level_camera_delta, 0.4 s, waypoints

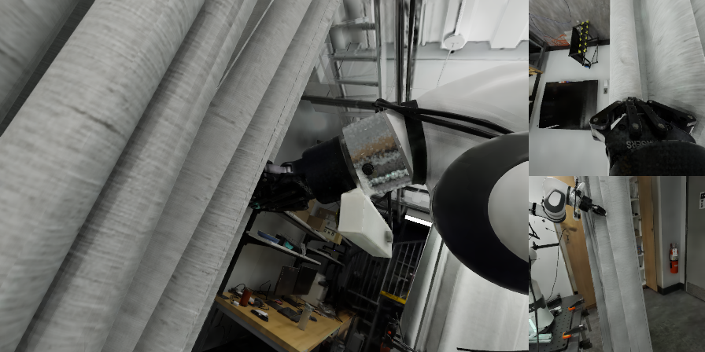R -49 -27 378, -67 56 49, -58 2 -81, 4. Camera 474, -9 -20 97, 91 -41 0

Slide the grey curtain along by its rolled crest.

R529499562497504500496
